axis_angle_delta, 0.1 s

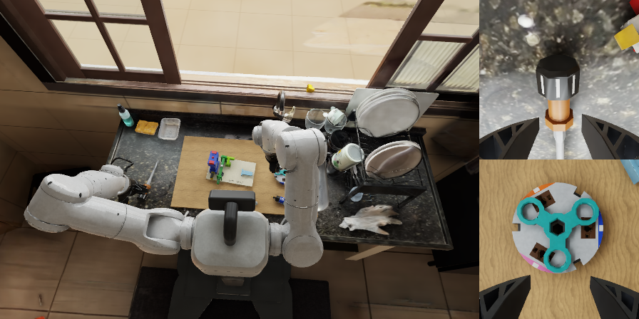R 383 -168 113, -1 -26 -97, -100 5 0, 47. L 244 431 77, 26 -5 -96, 15 99 -1, 44. Camera -178 -25 1209, 47 2 -88, 6 -100 1

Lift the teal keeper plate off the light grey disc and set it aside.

right position: 0.0 -0.2 -0.2; rotation: 0.29 0.44 0.85 0.1; gripper: 4.8
left position: 0.0 0.0 0.0; rotation: 0.96 0.06 0.26 0.1; gripper: 4.4
